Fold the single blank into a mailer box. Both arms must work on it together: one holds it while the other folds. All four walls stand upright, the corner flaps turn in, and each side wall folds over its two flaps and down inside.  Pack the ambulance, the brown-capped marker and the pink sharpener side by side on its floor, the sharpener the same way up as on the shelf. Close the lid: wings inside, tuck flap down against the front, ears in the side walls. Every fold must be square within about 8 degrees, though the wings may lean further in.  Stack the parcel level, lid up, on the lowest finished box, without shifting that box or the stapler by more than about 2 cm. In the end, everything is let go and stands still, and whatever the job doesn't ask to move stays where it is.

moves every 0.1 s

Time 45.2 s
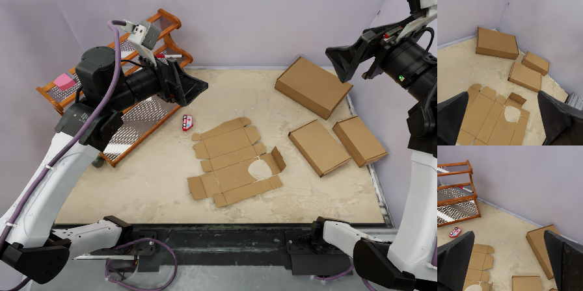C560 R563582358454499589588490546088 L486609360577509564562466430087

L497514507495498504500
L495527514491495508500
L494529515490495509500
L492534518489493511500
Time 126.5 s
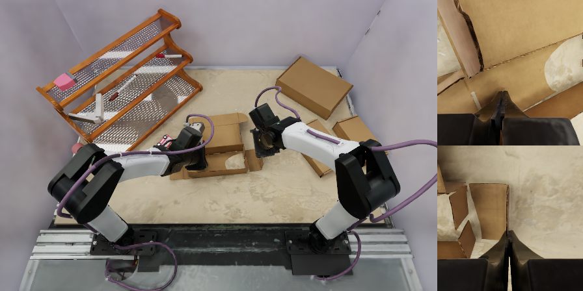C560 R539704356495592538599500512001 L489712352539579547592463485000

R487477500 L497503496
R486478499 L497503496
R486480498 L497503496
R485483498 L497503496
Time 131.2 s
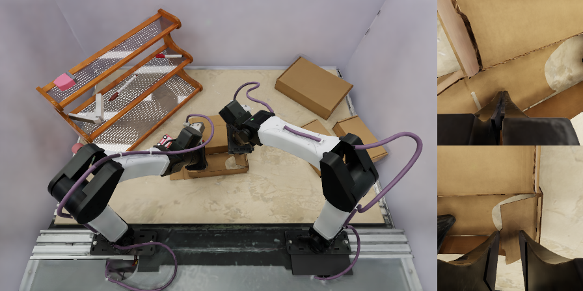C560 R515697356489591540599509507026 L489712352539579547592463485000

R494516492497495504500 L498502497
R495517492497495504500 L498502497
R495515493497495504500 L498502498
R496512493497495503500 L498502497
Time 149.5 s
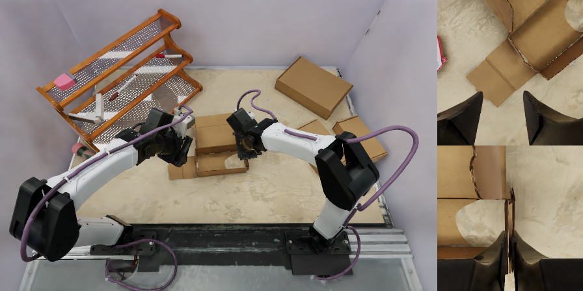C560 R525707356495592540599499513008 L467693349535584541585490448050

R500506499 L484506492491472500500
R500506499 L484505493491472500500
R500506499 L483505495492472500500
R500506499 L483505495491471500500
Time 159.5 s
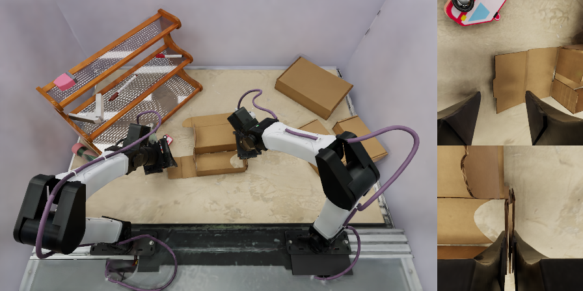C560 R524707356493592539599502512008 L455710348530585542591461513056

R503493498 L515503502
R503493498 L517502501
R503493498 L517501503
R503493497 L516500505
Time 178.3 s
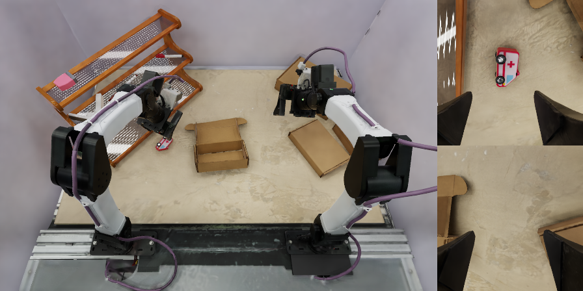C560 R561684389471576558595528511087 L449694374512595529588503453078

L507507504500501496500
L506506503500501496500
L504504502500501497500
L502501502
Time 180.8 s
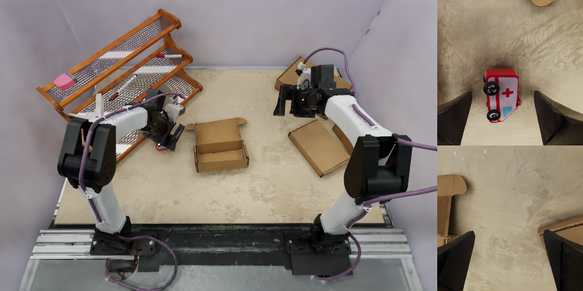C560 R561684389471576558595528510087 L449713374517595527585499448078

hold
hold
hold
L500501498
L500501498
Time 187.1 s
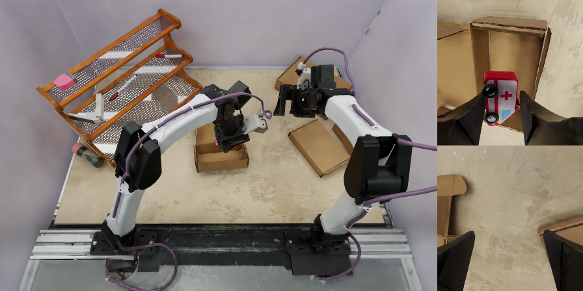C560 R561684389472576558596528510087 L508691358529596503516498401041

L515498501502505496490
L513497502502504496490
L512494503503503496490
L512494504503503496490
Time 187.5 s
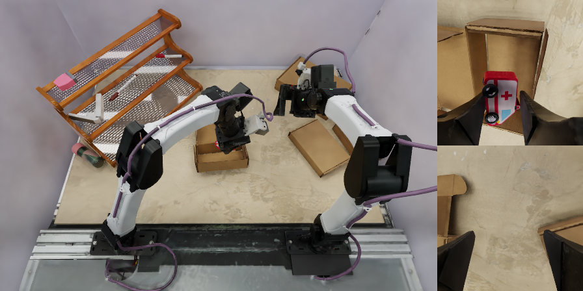C560 R561684389472576558596528510087 L509692358528596502515497401041

L512494504503503496490
L512493504503503496490
L511494503503502496490
L509496503502501497490
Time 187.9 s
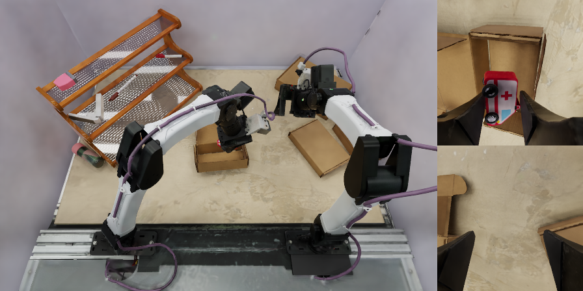C560 R561684389472576558596528510087 L511691358531595503513499401041

L505499502
L501499501
hold
hold
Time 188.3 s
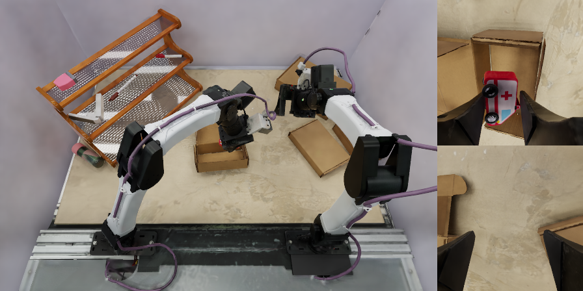C560 R561684389472576558596528510087 L512691359532595504512500401041

hold
L499513498
L500525496
L500536493499498501490
L500540491
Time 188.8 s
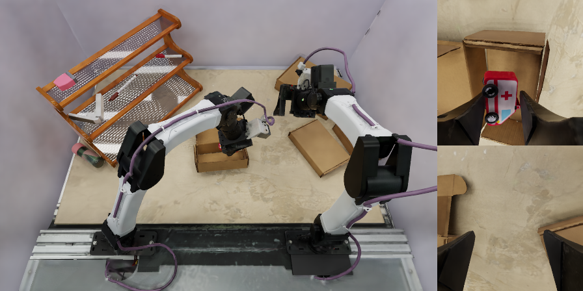C560 R561684389472576558596528510087 L512698357531595502512498401041

L503533493
L504528496502497498490
L503523498502497498490
L502521499502497499490
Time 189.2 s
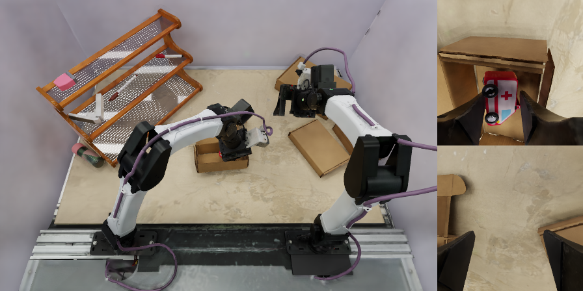C560 R561684389472576558596528510087 L512707355532595502512498401041

L501517499501497499490
L501517499
L499515498
L497512497
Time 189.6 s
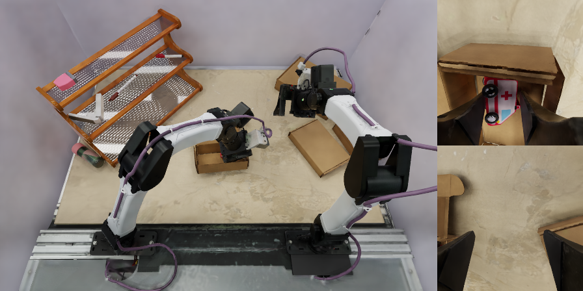C560 R561684389472576558596528510087 L514710356534594504512500401041

L497509496499498502490
L496508495499498502490
L495508495499498503514
L495508495499498503507
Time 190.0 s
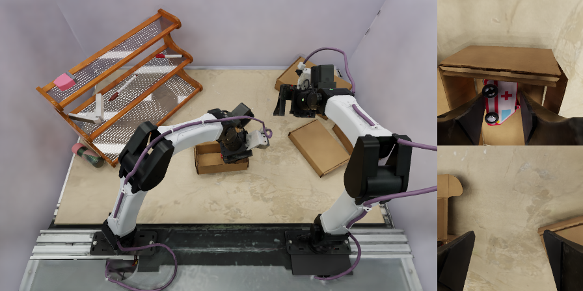C560 R561684389472576558596528510087 L514710356534594504513500401046

L495506496499498503506
L496504498
L496503500
L497503500
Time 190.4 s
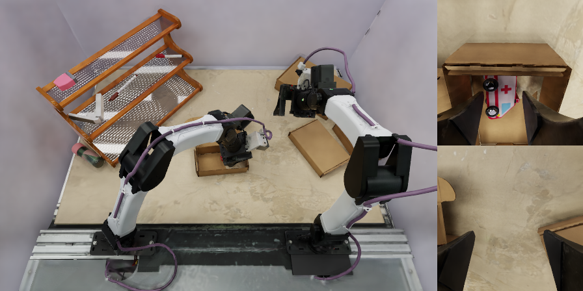C560 R561684389472576558596528510087 L513711355533594504514500401048

L498502500
hold
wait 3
L500483500
L500466499
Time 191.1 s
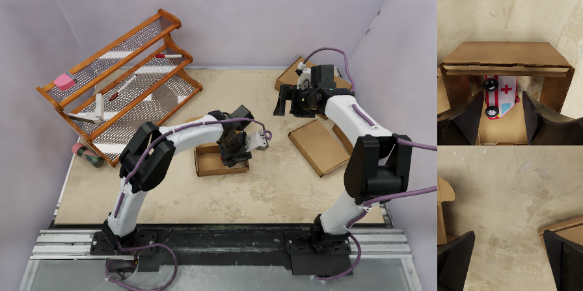C560 R561684389472576558596528510087 L513712355532595504514500401048

L500450499
L501437501
L488437502504497500500
L473440502507494501500
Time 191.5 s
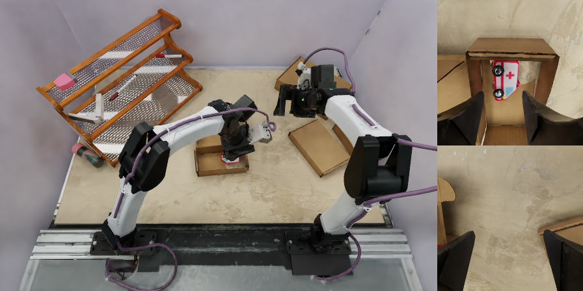C560 R561684389472576558596528510087 L513700356531595505515501401048

L459448503511490503494
L452455508514487503494
L452465510514487504500
L452471515515486504500
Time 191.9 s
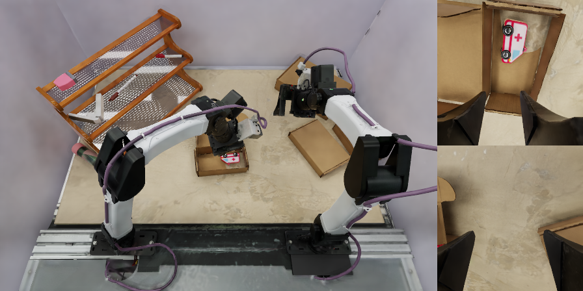C560 R561684389472576558596528510087 L501690356526595517523511403042

L454471519516486503500
L459471519516487502500
L459468520518487501493
L459466521519486501493
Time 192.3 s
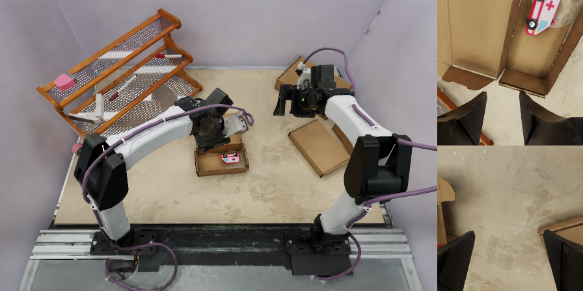C560 R561684389472576558596528510087 L489686359518594530532523408038

L460469519518487501495
L458468520519486501500
L457468521519486501500
L459470519519487502500
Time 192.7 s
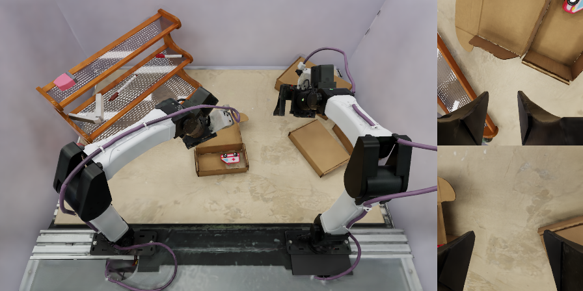C560 R561684389472576558596528510087 L476681362511589544541536416036

L458468520519487502493
L457468520520486502493
L458469519519487502495
L456468519520487503500
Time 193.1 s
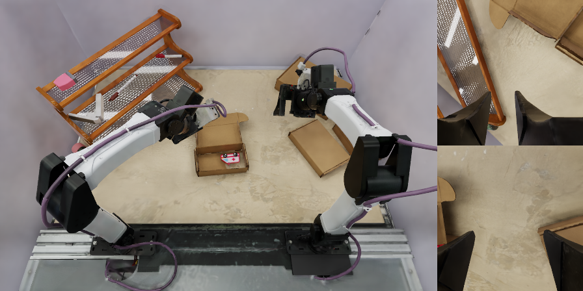C560 R561684389472576558596528510087 L466676365503584554549546426029

L455467519520487503500
L457468519519488503500
L456467521520487504494
L456467523521487505494
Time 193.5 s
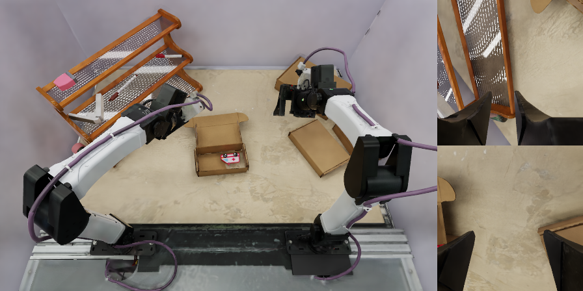C560 R561684389472576558596528510087 L453671370492575566556558441026

L461470521519488504495
L461472525516491503500
L463472530513494502500
L464473532512496502500
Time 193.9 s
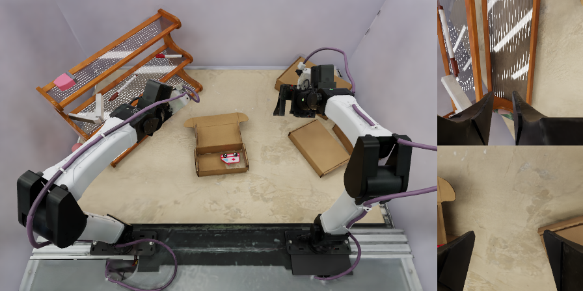C560 R561684389472576558596528510087 L441667375482568571559565452023

L475476525509498501500
L485479525508501500500
L491481526507502499500
L492481528507503499500
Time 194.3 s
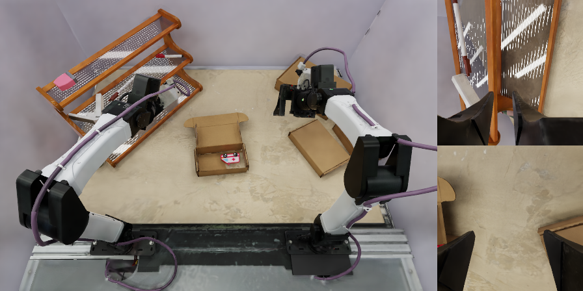C560 R561684389472576558596528510087 L435666379480566572558567454023

L491480527507502499500
L492479524507502499500
L494479522507502499500
L495480520507501499500
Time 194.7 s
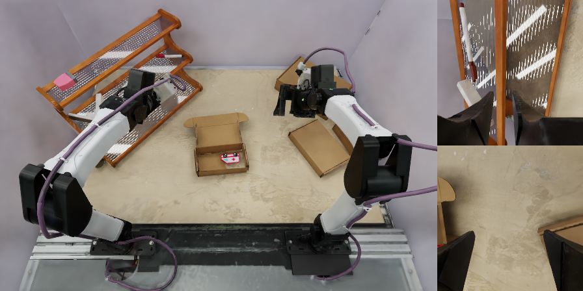C560 R561684389472576558596528510087 L432666384481566572558567454023

L495481519507501499500
L495481519507501499500
L495480518507501499500
L496480516507501498500
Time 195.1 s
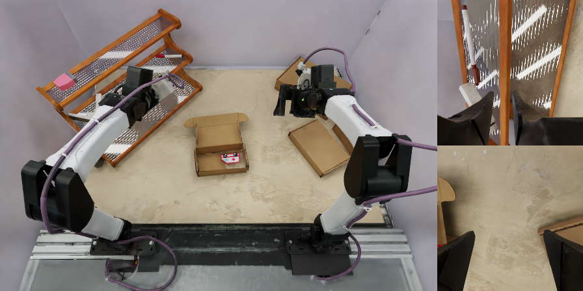C560 R561684389472576558596528510087 L431666386481567572558567454023

L497480514507501498500
L498480512507501499500
L499480511507501499500
L499480511507500499500
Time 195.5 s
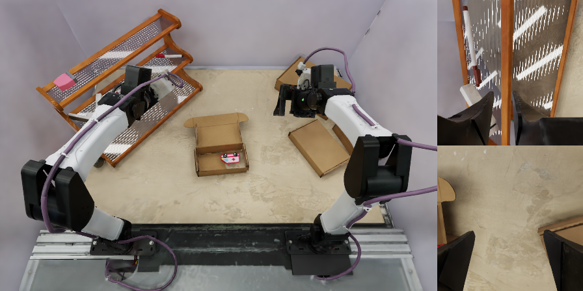C560 R561684389472576558596528510087 L431666387481567572558567453023

L499480511507500499500
L499482510506500499500
L499489507504500500500
L499496503
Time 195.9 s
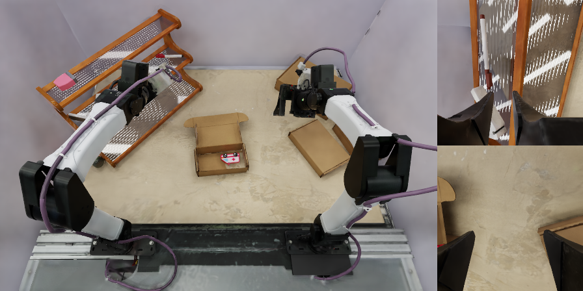C560 R561684389472576558596528510087 L431661390482562576559569457023

hold
hold
hold
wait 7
L496506506497494502495
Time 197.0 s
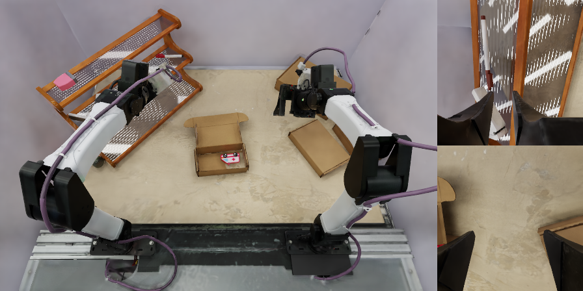C560 R561684389472576558596528510087 L431661390482562576558569457022

L491510512493488504495
L487514518490482507492
L484517516488479508495
L481517510488478508493
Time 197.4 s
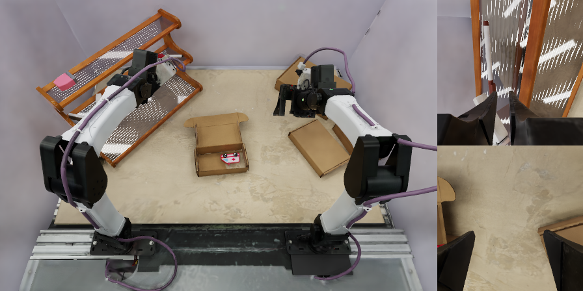C560 R561684389472576558596528510087 L429664398472566570560569459014

L479515505488479508500
L482510497491484506500
L481507495493489505500
L480505493495493503500
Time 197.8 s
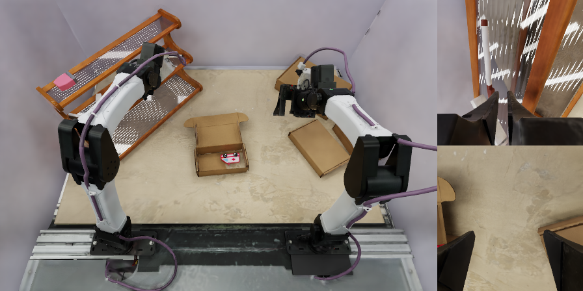C560 R561684389472576558596528510087 L425669403459569559562569462010

L481502498497495502500
L486502498498496502500
L490502499498498502500
L492502500498499502500
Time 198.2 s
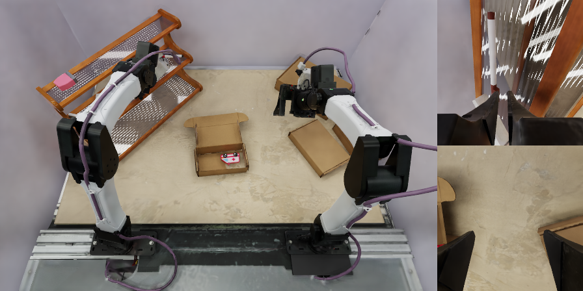C560 R561684389472576558596528510087 L421669403456569557563569464010

L491502502
L490503503
L490502505
L493500504
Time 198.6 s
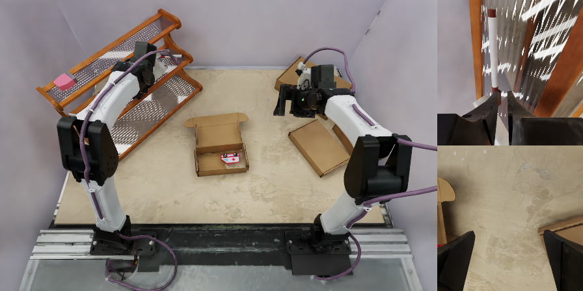C560 R561684389472576558596528510087 L419671404455570556562569463010

L497499504
L499498502
L500498502
L500498501
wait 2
